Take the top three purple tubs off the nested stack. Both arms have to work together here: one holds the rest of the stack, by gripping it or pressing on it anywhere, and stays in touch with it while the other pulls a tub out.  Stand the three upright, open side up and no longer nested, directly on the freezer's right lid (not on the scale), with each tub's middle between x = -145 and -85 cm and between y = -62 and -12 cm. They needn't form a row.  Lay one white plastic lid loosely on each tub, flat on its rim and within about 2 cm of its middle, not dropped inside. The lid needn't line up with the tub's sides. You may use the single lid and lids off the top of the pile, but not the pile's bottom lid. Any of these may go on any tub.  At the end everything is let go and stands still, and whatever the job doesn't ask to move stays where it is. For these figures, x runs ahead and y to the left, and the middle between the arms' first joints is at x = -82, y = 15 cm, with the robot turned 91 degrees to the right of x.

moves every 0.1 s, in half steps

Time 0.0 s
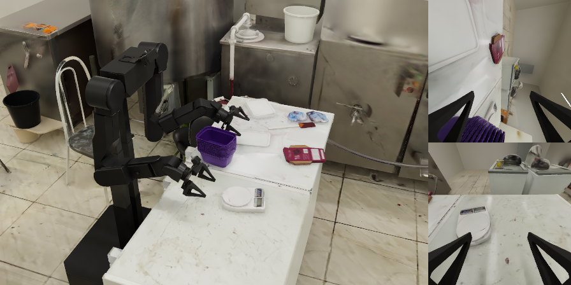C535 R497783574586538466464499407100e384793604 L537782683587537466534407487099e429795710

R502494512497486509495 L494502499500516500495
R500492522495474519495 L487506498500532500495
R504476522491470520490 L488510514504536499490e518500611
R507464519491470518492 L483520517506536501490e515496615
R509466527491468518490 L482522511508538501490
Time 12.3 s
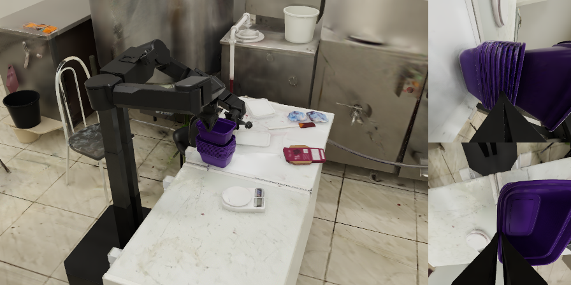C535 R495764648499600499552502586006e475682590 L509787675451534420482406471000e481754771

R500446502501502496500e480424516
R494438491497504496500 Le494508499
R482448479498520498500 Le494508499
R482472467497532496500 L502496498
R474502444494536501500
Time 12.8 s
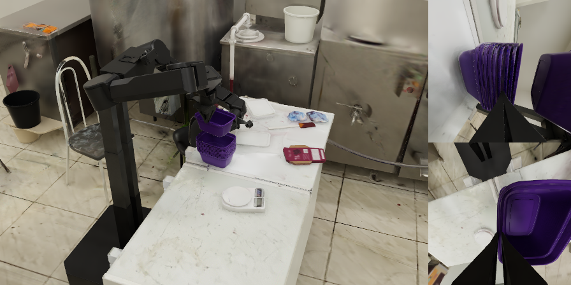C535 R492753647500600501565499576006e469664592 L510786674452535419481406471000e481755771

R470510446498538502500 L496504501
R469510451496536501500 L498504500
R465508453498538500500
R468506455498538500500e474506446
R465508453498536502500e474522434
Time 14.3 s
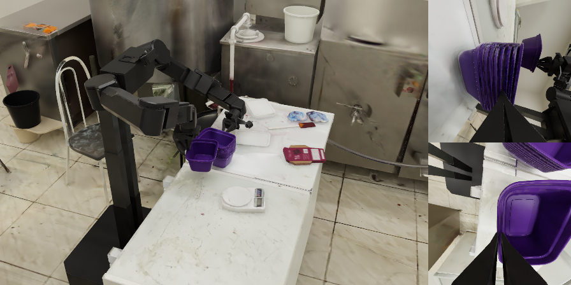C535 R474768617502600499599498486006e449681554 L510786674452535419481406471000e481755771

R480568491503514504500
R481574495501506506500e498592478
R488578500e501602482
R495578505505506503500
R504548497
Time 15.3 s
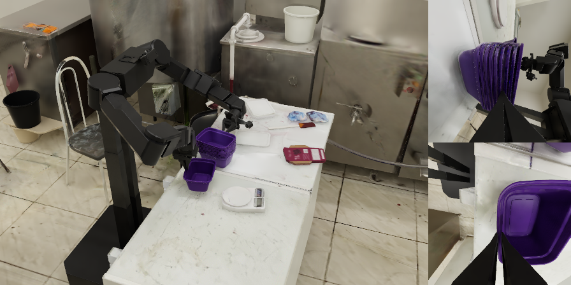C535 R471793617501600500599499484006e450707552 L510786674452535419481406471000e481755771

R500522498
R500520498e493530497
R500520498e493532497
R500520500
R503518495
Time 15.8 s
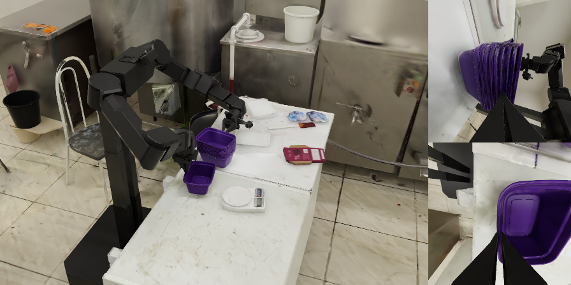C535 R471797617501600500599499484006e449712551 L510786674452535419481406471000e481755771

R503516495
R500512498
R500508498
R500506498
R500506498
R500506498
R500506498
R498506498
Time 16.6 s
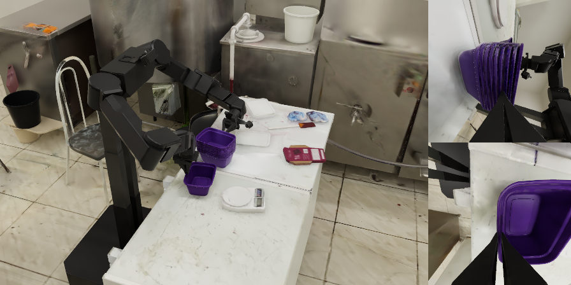C535 R472798617501600500599499483006e449712552 L510786674452535419481406471000e481755771

R498504500
hold
hold
R500502500500500502517
R500502500500500502517
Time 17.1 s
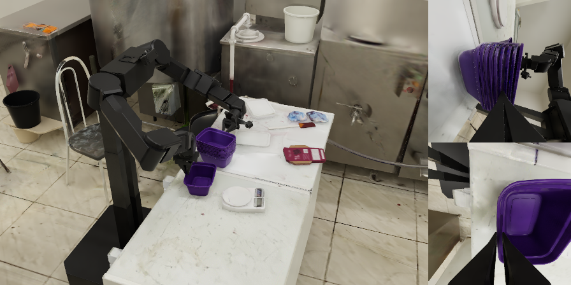C535 R472799616501600500598499483015e449713552 L510786674452535419481406471000e481755771

R502498500500500500513
R500496502
R500496502
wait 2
R500472502
R500448500
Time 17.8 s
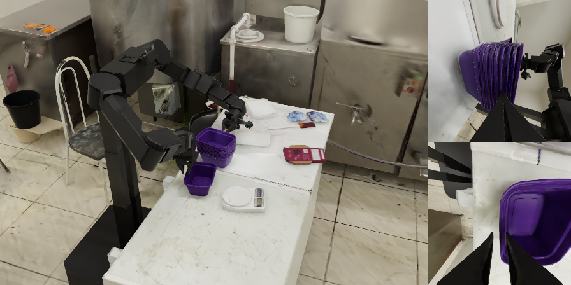C535 R470797617498600500598502482022e449712551 L510786674452535419481406471000e481755771

R506414501
R514392499499496494500
R521408515499480494500
R527432528501468494500
R533462535499464496500
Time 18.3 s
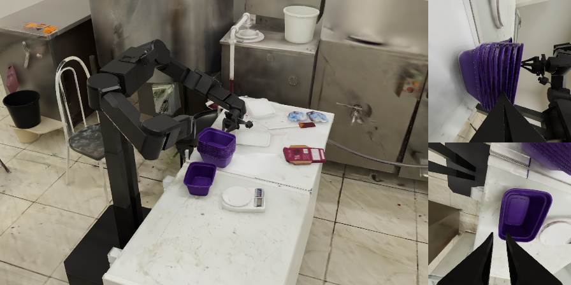C535 R472779620498600500600502497022e450700552 L510786674452535419481406471000e481755771

R542474539499464496500e551462548
R545486537499466496500e552468550
R544490531497466494500
R540500529495464497500
R538500532497464496500
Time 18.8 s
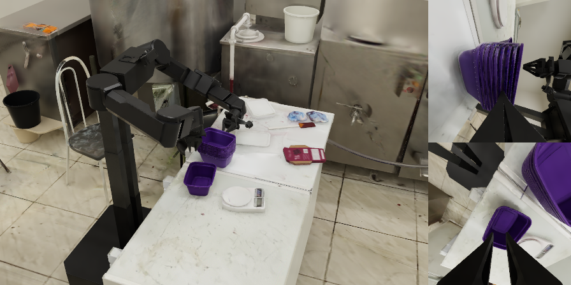C535 R478777629497600501596502528022e460695562 L510786674452535419481406471000e481755771

R544496533497466494500
R544496533497466494500
R547494536499466494500
R546494539501466496500
R545496537499466494500
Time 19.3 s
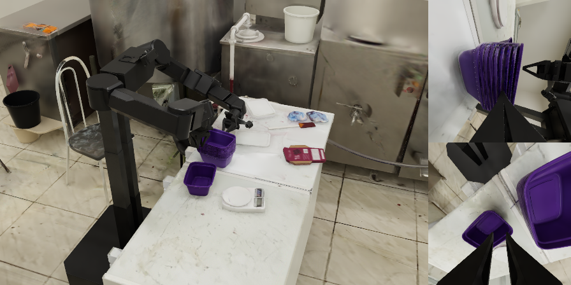C535 R486777637499600499579502561022e470695574 L510786674452535419481406471000e481755771

R542498539499466496500
R534500541502468498500e525528538
R527504536502476500500e520532531
R521506529502482500500
R517504517500490498500
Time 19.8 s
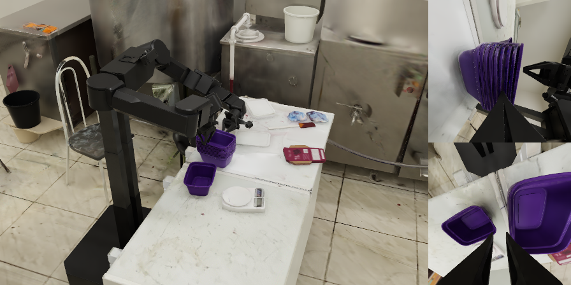C535 R492777644500600498563501578022e475699582 L510786674452535419481406471000e481755771

R513502518502492500505
R511504514502488500505
R514504520502488500500e510500521
R510502523502488500500e511490525
R515498514497488496500
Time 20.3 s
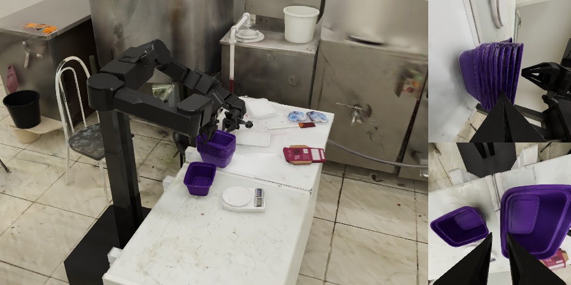C535 R493779648499600500554501584026e477701586 L510786674452535419481406471000e481755771

R518494509497490496500
R516494507
R508498509e504488509
R503502504e503488508
R504500497
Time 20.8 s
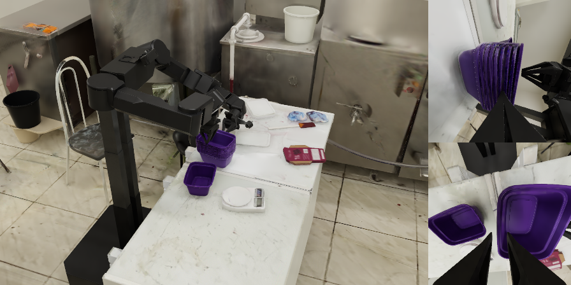C535 R495779649498600500552500585026e477701587 L510786674452535419481406471000e481755771

R506494499
R506494499
R504496501
hold
hold
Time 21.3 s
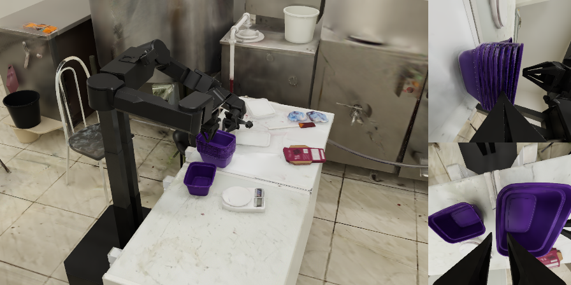C535 R495778649500600500551500586026e477700588 L510786674452535419481406471000e481755771

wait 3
R500508498
R499516496
R493520497500502502500
R490522500e501486506
R488526500503504504500e504482509
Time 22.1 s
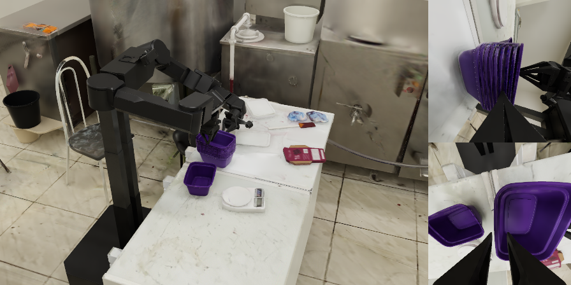C535 R495781649500600500552500585026e478700588 L510786674452535419481406471000e481755771

R496520491
R502510498
R498508502502500502495
R497506505502500502495e501496506
R496506503502502502490e501494506
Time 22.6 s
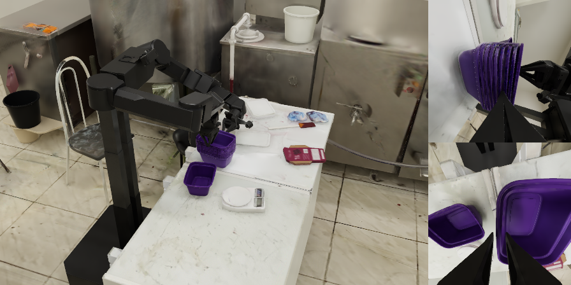C535 R495783648501600500552500585020e478698589 L510786674452535419481406471000e481755771

R496504499498500502490
R498498500500500502491
R500498502500500500494
R500500502500502500495
R500500502500500500495
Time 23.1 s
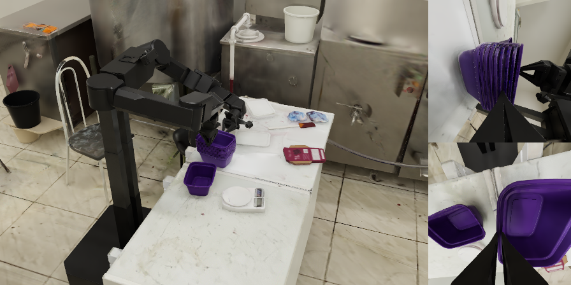C535 R495783648500600499552500585007e478698589 L510786674452535419481406471000e481755771

R498500500500500502495
R500500500500500500495
R500500500500500500505
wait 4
R500490500
R500482500
R502466500 L498500500
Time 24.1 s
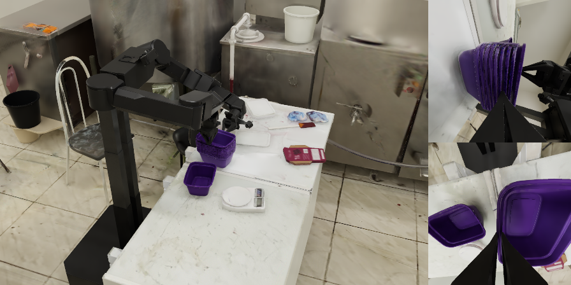C535 R495781648500600500553501585007e478695590 L510786674452535419481406471000e481755771

R500458500e495446507 L498500500
R500442500e491430508 L498500500
R499432496 L498498498
R500428500
R498426502
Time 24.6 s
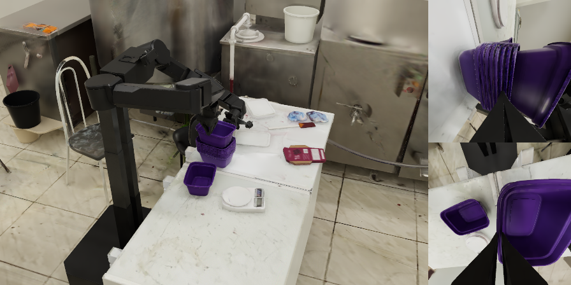C535 R495767648500600498553502585007e475680591 L510786674452535419482406471000e481755771

R501446504
R498448490502504498500
R486444478502508502500e468432490
R493450475500506498500e468432494
R492476447495514495500
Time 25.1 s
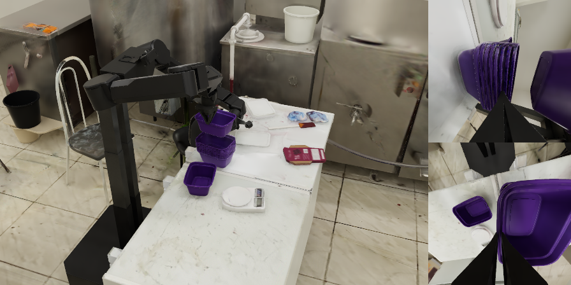C535 R494753647502600500556499583007e470666591 L509786674452535420481406471000e481755771

R472506436500524502500
R462514415499526504500
R479502439500518500500
R476502445500516500500
R471506440500522500500
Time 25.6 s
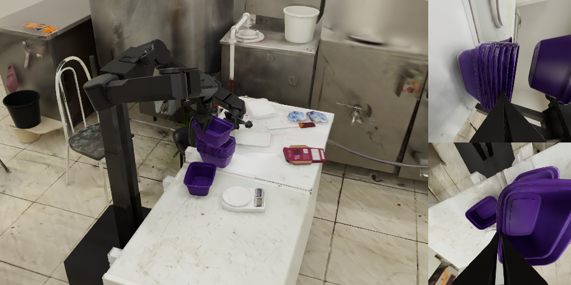C535 R488756633500600500570500572007e463664580 L509786674452535420481406471000e481755771

R464508425498524502500
R475504438500520500500e462518434
R474504446500518500500e462526434
R468510449505522503500
R462516434505526505500
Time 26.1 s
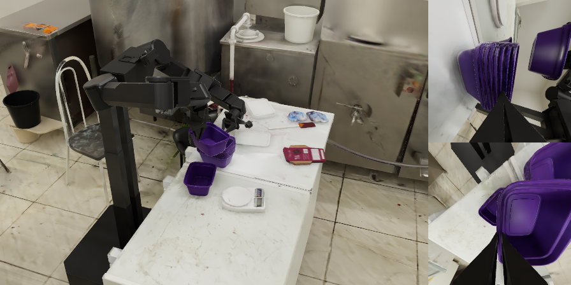C535 R483756618501600499582500557007e453665566 L509786674452535420481406471000e481755771

R470514446503518504500
R470512448502518502500e453532439
R467512441500522502500e446538435
R460516434507528503500
R471514450505520503500
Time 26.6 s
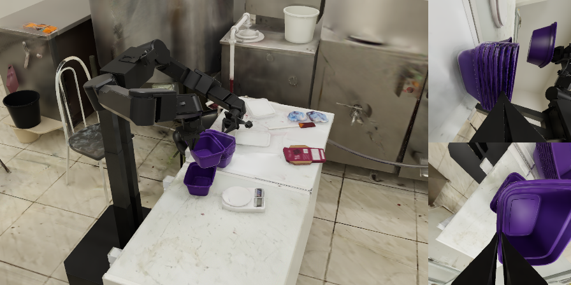C535 R477758602501600499591499541007e440670553 L509786674452535420481406471000e481755771

R469514453503518504500
R467514443500522502500e440538450
R463514429500528502500e422546441
R469514451507522503500
R474512456504518501500
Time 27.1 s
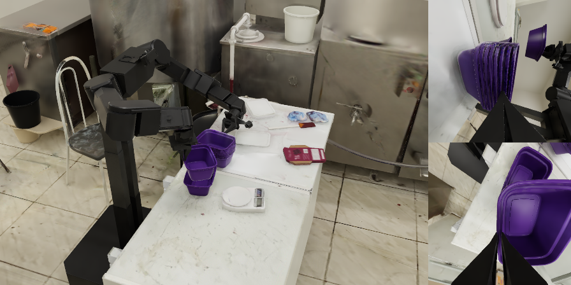C535 R471760589500600499597500525007e426677542 L509786674452535420481406471000e481755771

R476510447502522500500
R467512429502528502500
R473512442500522502500e435536469
R480514443500522500500e442540474
R476520445506526499500
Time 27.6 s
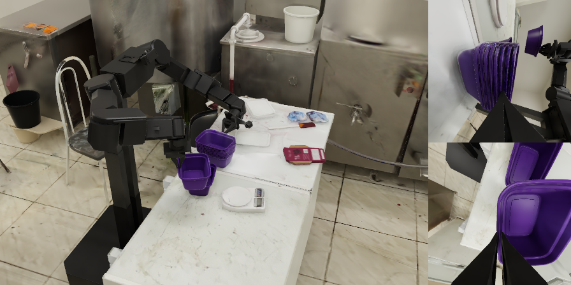C535 R466761576501600499600499509007e414682537 L509786674452535420481406471000e481755771

R466522427502530502500
R474520446500522502500
R481540461500516502500
R479562463501514504500
R474576460503518506500e476552488
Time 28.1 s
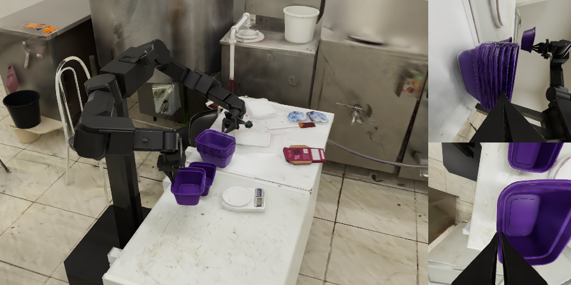C535 R461770565500600499600500495007e405687534 L509786674452535420481406471000e481755771

R482550467502514502500e476538490
R489552484502508500500
R497562492
R489580498
R487562498501504506500
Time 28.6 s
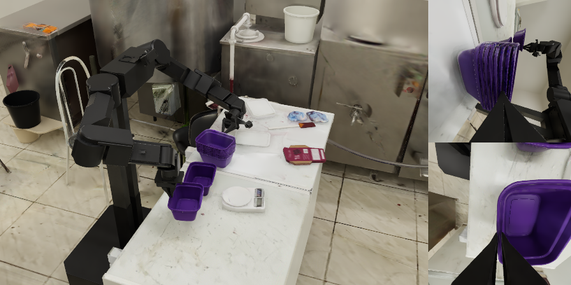C535 R459784562501600499600499490007e404695533 L509786674452535420481406471000e481755771

R496548499
R498546498
R491550497
R492540499
R494532499
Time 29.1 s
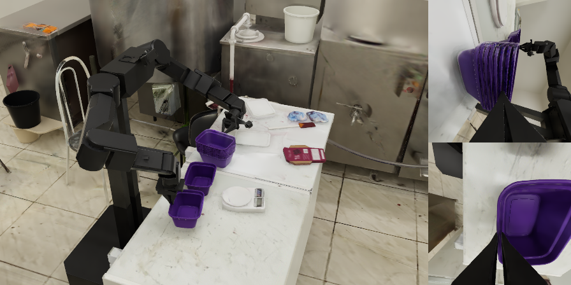C535 R460792562501600499599499489006e407699533 L509786674452535420481406471000e481755771

R493528497e500522500
R493526497e500522500
R496522499
R497520496
R498522498
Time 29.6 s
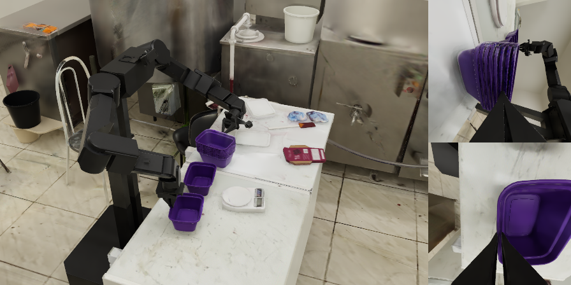C535 R459797562500600499599500489006e408702533 L509786674452535420481406471000e481755771

R496522499
R496516499
R496510499
R493510497
R493510497
R494508499
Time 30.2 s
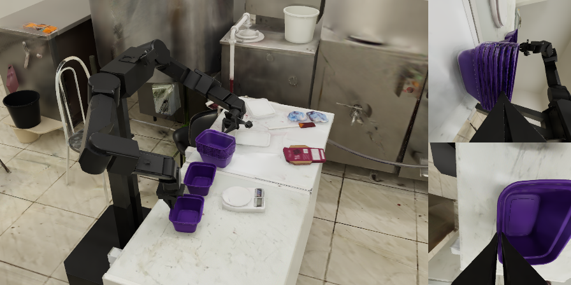C535 R460798562500600499599499489006e409703533 L509786674452535420481406471000e481755771

R493508497
R494508499
R494506499
R496504499
R496504499
R496502501
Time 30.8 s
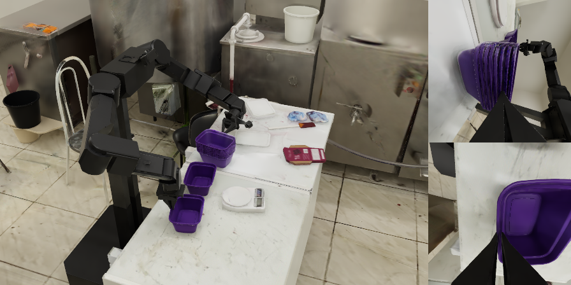C535 R460799562500600499599500489007e409703533 L509786674452535420481406471000e481755771

hold
hold
hold
R498500500500500500517
R498500500500500500517
R500500500500500500512
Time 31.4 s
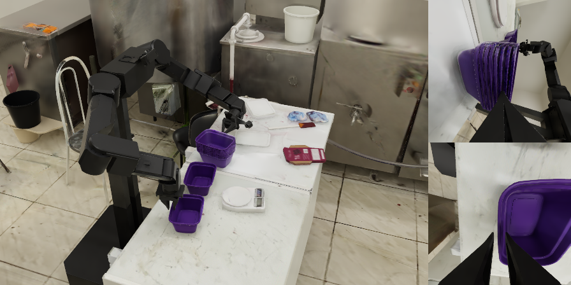C535 R459799562500600499599500489021e409703533 L509786674452535420481406471000e481755771

hold
hold
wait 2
R502470500
R502442500
R514404510501496496500
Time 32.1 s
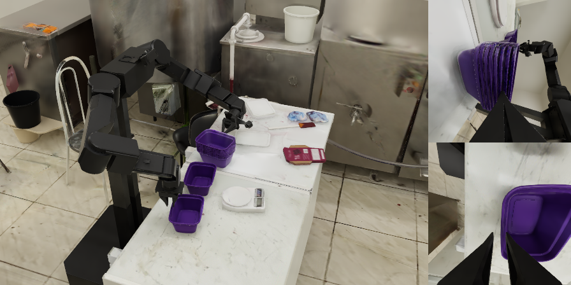C535 R458793563497600500599503490022e409701533 L509786674452535420481406471000e481755771

R518382509501494494500
R526412534501484494500
R534450555499478492500
R533472571499474496500
R527478560502478498500
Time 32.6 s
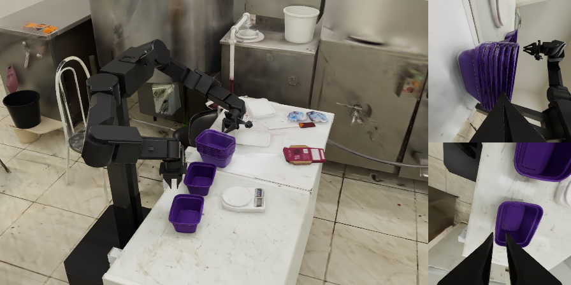C535 R463779573499600500600501503022e412695534 L509786674452535420481406471000e481755771

R530482554501480496500e544506508
R531490557500478498500e551512513
R532496578502472498500
R522500567502476500500
R519498560502478500500
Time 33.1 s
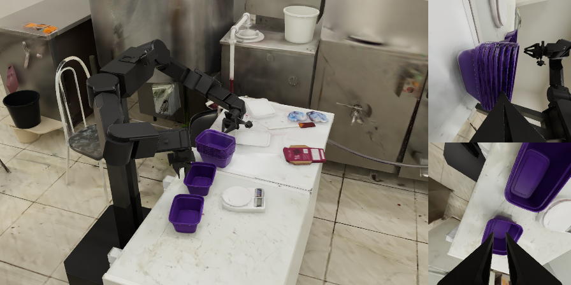C535 R469778585500600499598501520022e424696538 L509786674452535420481406471000e481755771

R525498561502478500500
R530500574502474500500
R524500563502480500500
R522500555502482500500
R523500561502478500500
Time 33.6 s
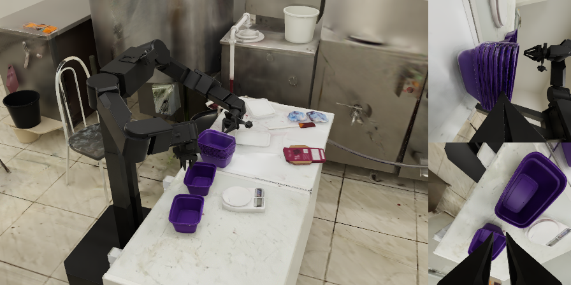C535 R474778599499600500593501537022e438697544 L509786674452535420481406471000e481755771

R532500574500474500500
R529500560500480498500
R527500550500482498500e546514532
R528500554502480498500
R535502571502478500500
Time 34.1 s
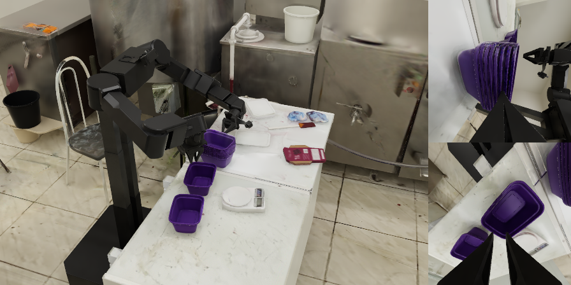C535 R480779613500600499584501554022e452700553 L509786674452535420481406471000e481755771

R527500560502482500500
R528498554502482498500
R530500556500480498500
R535502571500478500500
R526500564502482500500
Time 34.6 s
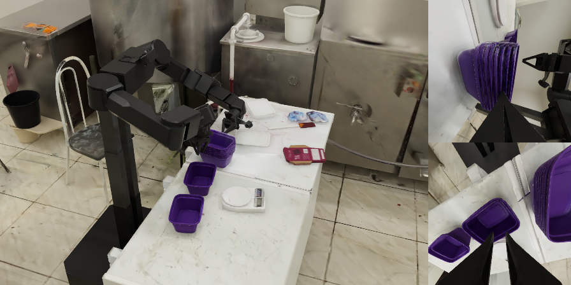C535 R486779629499600499572501570022e465701566 L509786674452535420481406471000e481755771

R528500554502484498505
R529502550502482498505
R531502561502482500500
R524498565504482499500e537498558
R519498535502492498500e521486535
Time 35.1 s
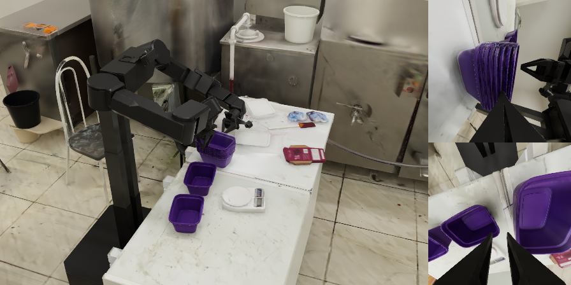C535 R490780641500600500560500580026e473704578 L509786674452535420481406471000e481755771

R516496520500494498500
R518492519498494498500
R523492526499492496500e516482532
R517492527502492498500
R519490515499494496500
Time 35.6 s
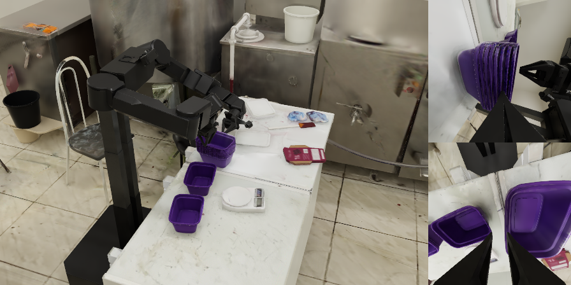C535 R492780645499600500555501583026e476702583 L509786674452535420481406471000e481755771

R516492511
R515492518499496496500e511470526
R514492520500494498500e512464530
R514490508495494495500
R511492504
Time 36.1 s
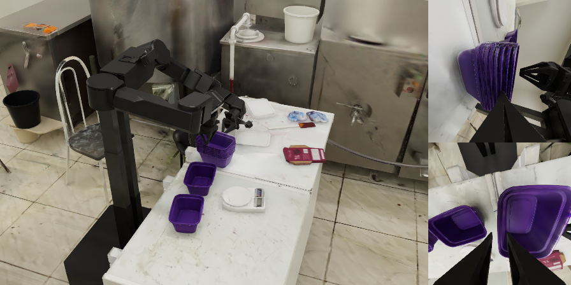C535 R494780649499600500552500585026e477699588 L509786674452535420481406471000e481755771

R508494499
R508494501
R508492501
R508492501
R508494501
R504496499
